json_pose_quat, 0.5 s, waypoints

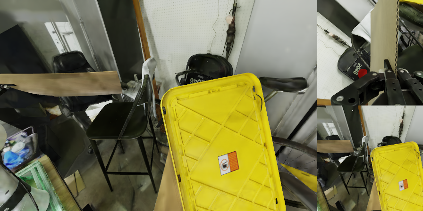R 188 466 320, 74 -67 -11, -51 -44 -74, 2. Camera 200 -497 544, 61 54 -58, 62 -78 -8
{"arm": {"position": [0.188, 0.466, 0.320], "rotation": [0.032, -0.527, 0.527, -0.666], "gripper": 0.002}}

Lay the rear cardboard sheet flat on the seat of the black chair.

{"arm": {"position": [0.194, 0.408, 0.105], "rotation": [0.255, -0.419, 0.588, -0.643], "gripper": 0.000}}
